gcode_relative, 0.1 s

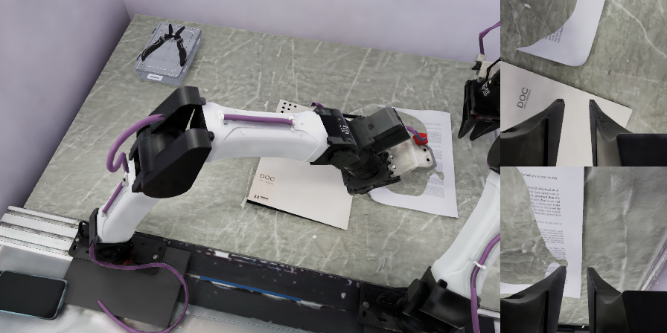R 426 -417 78, 5 1 -100, 0 -100 -1, 23. L 235 -184 83, 20 -58 -79, -96 -28 -4, 26. Camera -107 -7 717, 46 10 -88, 21 -98 0

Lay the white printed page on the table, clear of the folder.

T1 G91 G1 X0.0 Y0.0 Z0.0 A0.0 B0.0 C0.0 S23.6
T2 G91 G1 X2.3 Y-6.8 Z-0.4 A-0.1 B0.0 C-1.5 S19.4
